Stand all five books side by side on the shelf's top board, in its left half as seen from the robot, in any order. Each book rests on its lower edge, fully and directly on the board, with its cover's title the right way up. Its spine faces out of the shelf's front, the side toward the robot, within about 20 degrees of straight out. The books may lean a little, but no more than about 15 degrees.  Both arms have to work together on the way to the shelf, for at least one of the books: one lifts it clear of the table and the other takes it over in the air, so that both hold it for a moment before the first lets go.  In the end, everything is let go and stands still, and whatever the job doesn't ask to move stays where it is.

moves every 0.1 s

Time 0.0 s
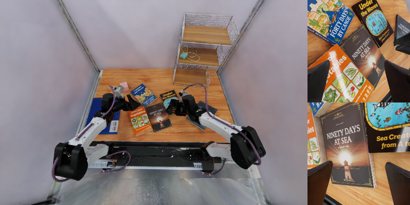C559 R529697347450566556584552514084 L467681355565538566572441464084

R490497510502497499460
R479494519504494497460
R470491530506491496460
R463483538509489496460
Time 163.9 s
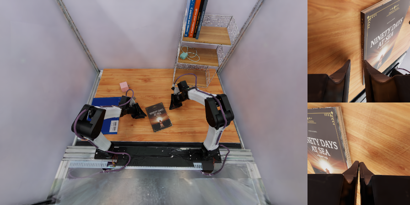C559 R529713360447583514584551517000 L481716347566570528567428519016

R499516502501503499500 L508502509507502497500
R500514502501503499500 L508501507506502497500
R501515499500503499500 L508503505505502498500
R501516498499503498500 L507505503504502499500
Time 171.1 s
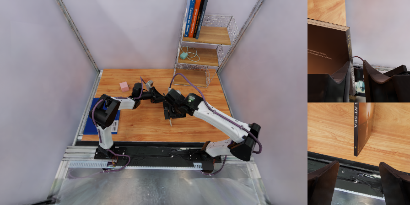C559 R525674326483592536598512515064 L519681363597515518515401501015

R499489512509508495500 L503514499496499504500
R500490512509508495500 L503514500496499504500
R502490511509507495500 L503514499496499504500
R504489512509507496500 L503514499496499504500
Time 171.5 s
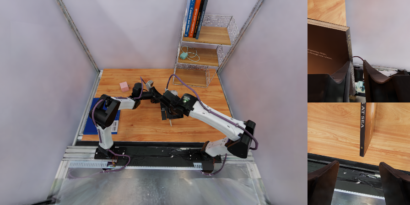C559 R522675326487592537599508514064 L519681363597515518515401501015

R503489512509507496500 L503514499496499504500
R503489512509507496500 L503514499496499504500
R503489512509506497500 L503514499496499504500
R505489512508506497500 L503514499496499504500
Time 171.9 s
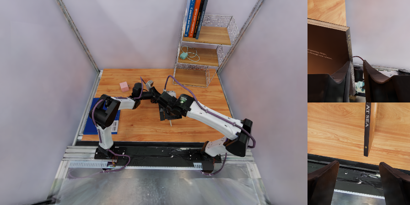C559 R520675325489592538599506513064 L519681363597515518515401501015

R508489513508506498500 L503514499496499504500
R508489514508506498500 L503514499496499504500
R508489514508505498500 L503514499496499504500
R508489514508505498500 L503514499496499504500
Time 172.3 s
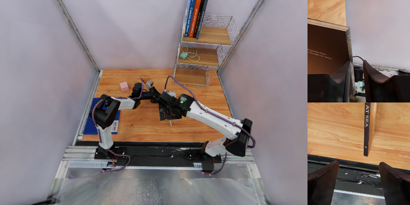C559 R521675325489592538599506513064 L519681363597515518515401501015

R508490513508505498500 L503514499496499504500
R507492511506504498500 L502514499496499504500
R507495508505503498500 L503514499496499504500
R504496505503502499500 L503514499496499504500
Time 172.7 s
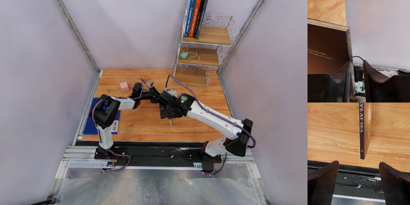C559 R522672328493589544599504510064 L519681363597515518515401501015

R502498502 L503514499496499504500
L503514499496499504500
L503514499496499504500
L503514499496499504500
L503514499496499504500
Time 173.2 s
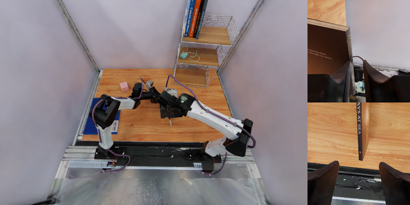C559 R522672328494589545600503509064 L519681363597515518515401501015

R505505504501498495483 L508514500496499504500
R511511508502496489483 L513513501496499504500
R511521513502496489488 L513513501496498504500
R511530515501496489500 L510514501495498504500
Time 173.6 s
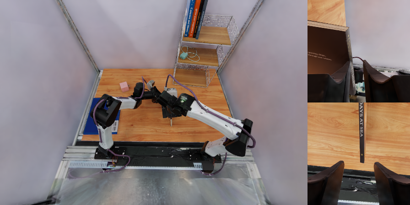C559 R524673330496588547599499510047 L522680363597515518515401500015

R508541516500497491500 L505514500495498504500
R505546516499498493500 L503515500495499504500
R501544515500498496500 L503515500495499504500
R499541515500498497500 L503515500495499504500
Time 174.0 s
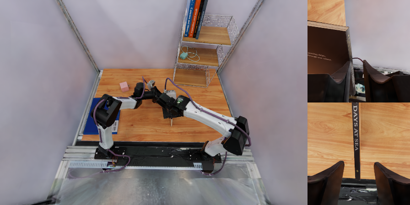C559 R526683333501588547599493510047 L522680363597515518515401501015

R499532512501498498500 L502515499495499504500
R498525509500497498500 L502515499495499504500
R499518506 L502515499495499504500
R500514504 L502515499495499504500
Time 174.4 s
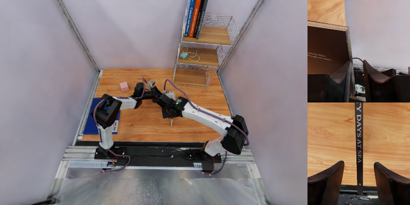C559 R525686336500588548599494511047 L522680363597515518515401501015

R502515502499498497460 L502515499495499504500
R503515501498499497460 L502515499495499504500
R504514500498499497464 L502515499495499504500
R501509500498500499492 L502515499495499504500
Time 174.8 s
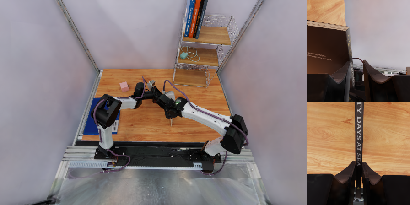C559 R526688336501588548599492513008 L522680363597515518515401501015

R501509500498500499493 L502515499495499504500
R500509500498501500493 L501514499496499504500
R500509500498501500493 L501514499496499504500
R500509500 L500508499496499504500
R500509500 L498502498496499504500
R500507499 L492491497496499503500
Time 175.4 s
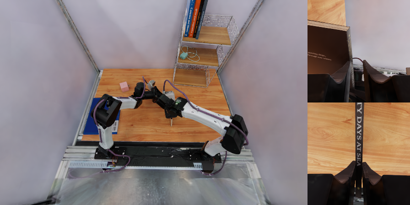C559 R526688336501588548599492513008 L522680363597516518516401502015

R500505499 L487480495496499503500
R501496496 L477476489497499503500
R501486494 L469471483
R503474493500501500493 L460468480503500499500
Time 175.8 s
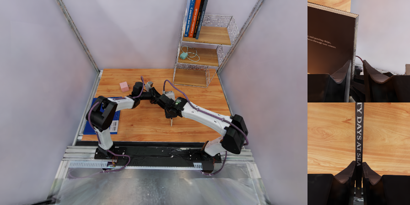C559 R526687336501588548599491513008 L517680361595524519522403512015

R505462492501501500493 L458464477506501496500
R509453498507502501493 L464465477508503495500
R513447505512503503493 L471467478508504495500
R518444510517503503493 L482472484508505495500
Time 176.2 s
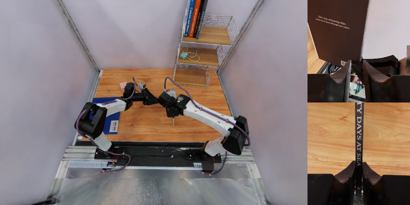C559 R528682335503588548599489513008 L507676357595525521522403512015

R522440515521503503493 L489475488508505495500
R523437519523503503493 L494478491507504495500
R525437522524504503493 L496480492507504496500
R526437523525504503493 L497479493508503496500
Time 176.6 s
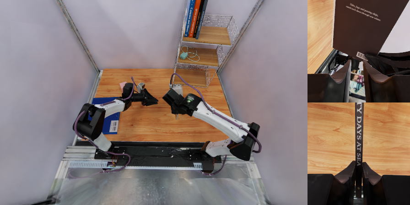C559 R534669339503579561599489509008 L505676355595525520523403513015

R525437523525504503493 L497478494508503495500
R523436524526503503493 L497476495509503495500
R522434525527503504493 L498478496508503495500
R521433525528503504493 L499483498507502496500
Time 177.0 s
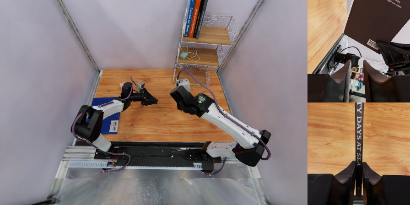C559 R542658343505568573599486506008 L504671354596521519520402508015

R521431525528503505493 L500491500504501498500
R522429525529504506493 L500498501
R522429525529504506493
R522429524529504506493
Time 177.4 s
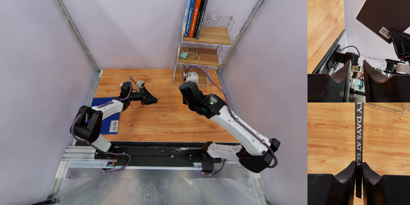C559 R548646349506554584599486501008 L504670353596519518519402505015

R521429522529503506493
R521429521529503505493
R522430520529503505493
R522431520528503505493
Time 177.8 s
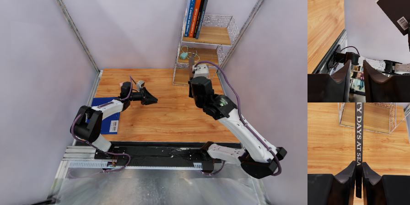C559 R555633355508537593599487496008 L504670353596519518519402505015

R522433519528503505493
R520433518528502505493
R518433517528500506493
R516431515528498506493
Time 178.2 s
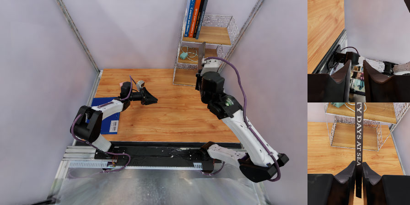C559 R563622361514521597599487488008 L504670353596519518519402505015

R516429514529498506493
R514428513530497506493
R513426512531496506493
R514425511531496505493
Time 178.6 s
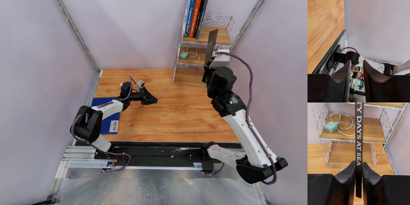C559 R570611367517504598598491483008 L504670353596519518519402505015

R513425511531496504493
R512425511531496504493
R510425512530495503493
R507429516528494503493
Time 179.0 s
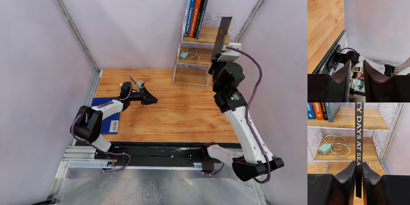C559 R578602373520490597598494479008 L504670353596519518519402505015

R504431516526494502493
R498434510524493502493
R494438507521493502493
R494442504519493502493
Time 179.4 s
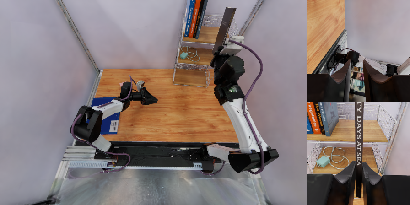C559 R580598381520483597598496479008 L504670354596520518519402505015

R495444503518494502493
R496448501517495502493
R495451499516495502493
R494452497516494502493
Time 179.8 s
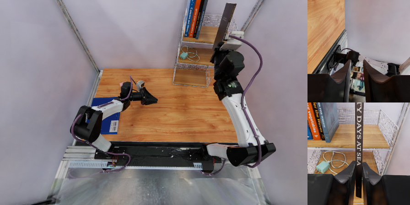C559 R581596386520482596598496479008 L504670354596520518519402506015

R494451496516494502493
R495450495516495502493
R495450496516495503493
R494451493516495503493
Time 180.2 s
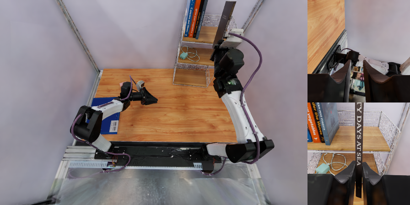C559 R581595388519482596598496480008 L504670354596520518519402506015

R494453491516495503493
R494453488515495503493
R494453488516495503493
R494453488516495503493
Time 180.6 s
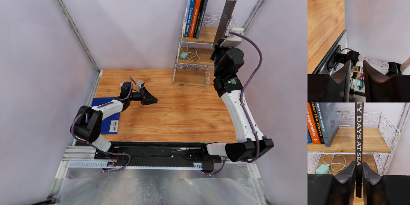C559 R581595389519482596598496480008 L504670354596520518519402506015

R494455488515495503493
R494457488514495502493
R496466490512496502493
R498480493508498501493
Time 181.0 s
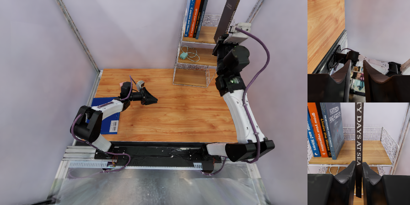C559 R579585387516471594599500484008 L504670354596520518519402506015

R500493496503499500493
R501499497
R501502497
R501503497
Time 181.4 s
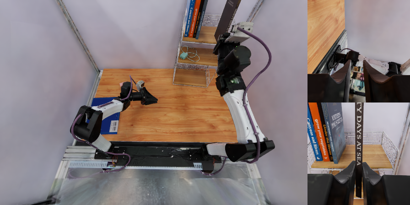C559 R579583387515469594599501484008 L504670354596520519519402505015

R501503497
R500504499
R500507502
R500509504
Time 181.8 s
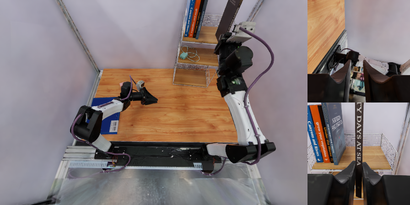C559 R580581385515467593599501484008 L504670354596520519519402505015

R500509504497501500493
R500508504
R500507504
R500506504
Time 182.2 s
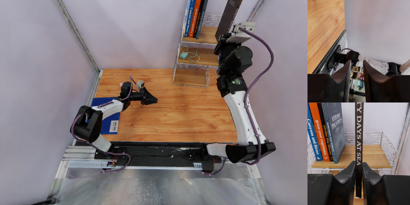C559 R580582385515468594599501484008 L504670354596520519519402505015

R500505503
R500505503
R500504503
R500504503
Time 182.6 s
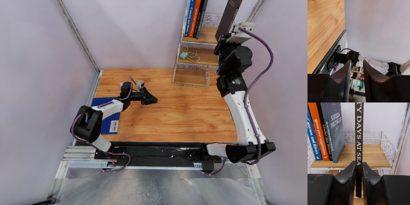C559 R580582385516469594599501484008 L504670354596520519519402505015

R499503503
R499503503
R499503503
R499502502
hold
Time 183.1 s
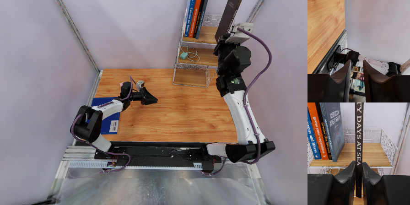C559 R580584386516470594599501483008 L504670354596520519519402505015

R499498499
R500498499
R500497499
R495503511506499499493
R492509523511499498493
R488514534515499496493
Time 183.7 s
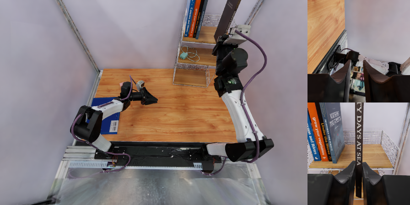C559 R580585388516467593599501483008 L504670354596520519519402505015

R485515540517498495493
R483506538517498495493
R482494533518497496493
R482483529516497496493
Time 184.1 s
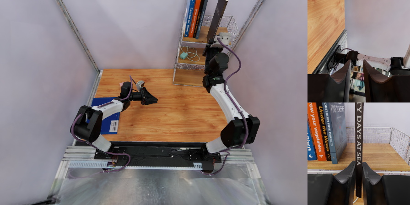C559 R576599406515461591599498483008 L504670354596520519519402505015

R483479529514497496493
R485475529511498497493
R486478528509498497493
R488483524507498497493
